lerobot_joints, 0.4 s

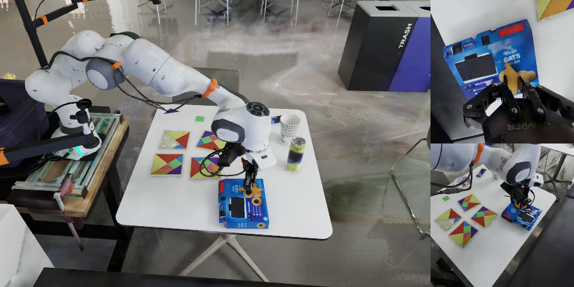R joints -25 51 11 -74 -10 125 2, 714 -221 67, 0 0 -100, 25 97 0, 28. Camera 650 -979 920, -6 76 -65, 100 8 0
{"j1.pos": -25.2, "j2.pos": 51.5, "j3.pos": 11.1, "j4.pos": -74.3, "j5.pos": -10.3, "j6.pos": 125.4, "j7.pos": 1.8, "grip.pos": 32}

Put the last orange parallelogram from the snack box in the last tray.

{"j1.pos": -17.8, "j2.pos": 26.6, "j3.pos": 7.0, "j4.pos": -114.9, "j5.pos": -12.3, "j6.pos": 142.0, "j7.pos": 33.5, "grip.pos": 29}
